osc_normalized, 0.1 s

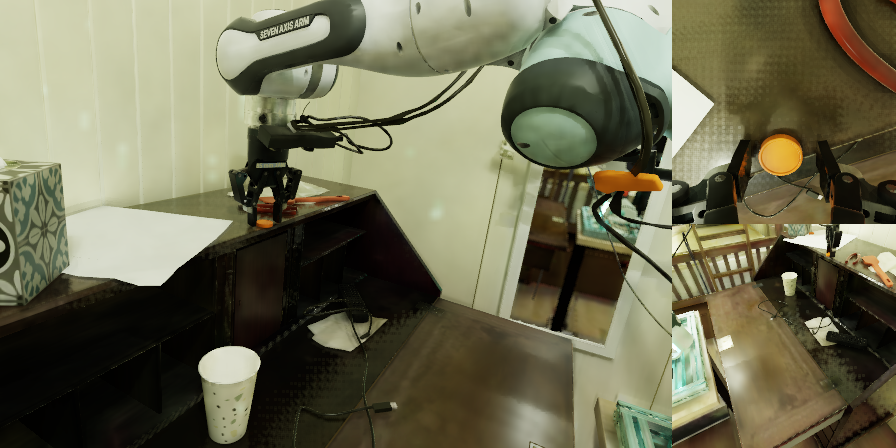R 724 -46 270, 0 -1 -100, -38 -92 1, 50. Camera 282 568 495, 41 -86 -28, -88 -46 10

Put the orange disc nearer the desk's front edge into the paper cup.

[0.000, 0.000, 0.000, 0.000, 0.000, 0.000, -0.14]
